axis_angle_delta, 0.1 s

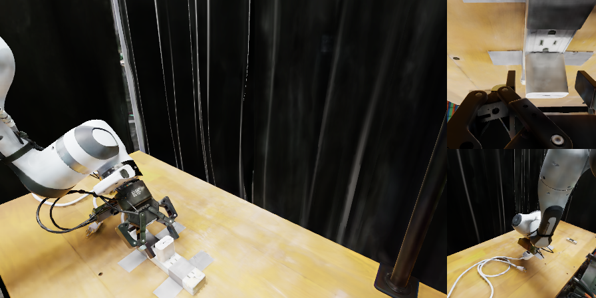R 523 -42 56, 0 -70 -71, 100 -1 0, 67. Camera 277 -422 515, 71 56 -43, 62 -78 -1

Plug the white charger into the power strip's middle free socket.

position: -0.1 0.0 0.7; gripper: 8.8
